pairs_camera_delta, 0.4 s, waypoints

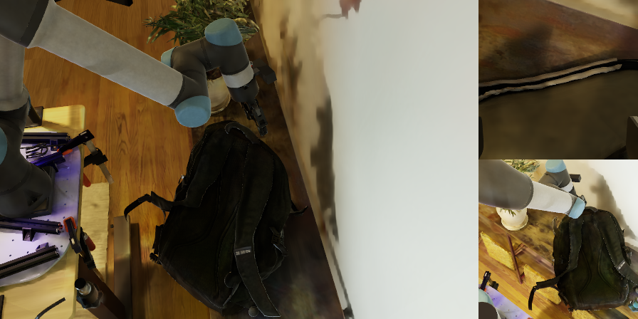R 49 -99 1012, 31 66 68, 37 58 -73, 80. Camera 1333, 0 -57 -82

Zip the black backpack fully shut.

position x=-53 y=-26 z=-13 rotation rx=-11.0 ry=-11.2 rz=-30.8 grip=+1
